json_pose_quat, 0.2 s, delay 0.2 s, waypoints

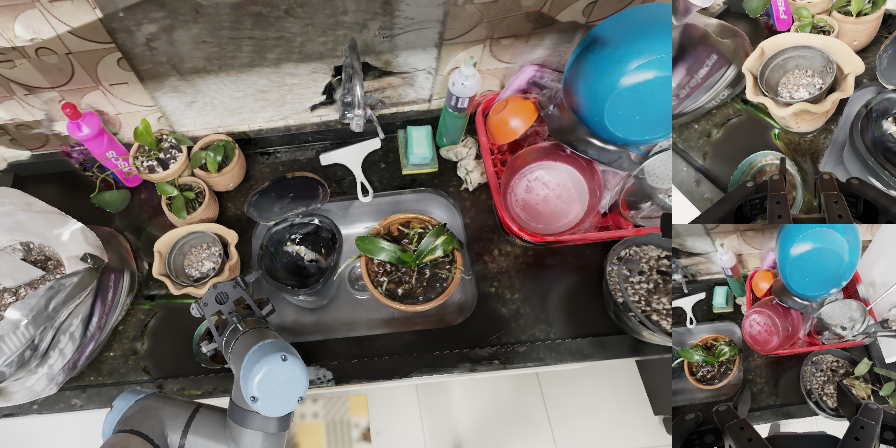R 373 -373 414, 45 -3 -89, 0 -100 3, 87. L 324 256 129, 41 47 -78, 61 -78 -14, 25. Camera 154 6 895, 41 7 -91, 3 -100 -7
{"right": {"position": [0.373, -0.373, 0.414], "rotation": [0.013, 0.973, 0.001, 0.229], "gripper": 0.087}, "left": {"position": [0.324, 0.256, 0.129], "rotation": [0.170, -0.900, -0.284, -0.283], "gripper": 0.025}}

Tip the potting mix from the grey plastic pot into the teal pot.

{"left": {"position": [0.348, 0.262, 0.154], "rotation": [0.148, -0.915, -0.240, -0.290], "gripper": 0.026}}
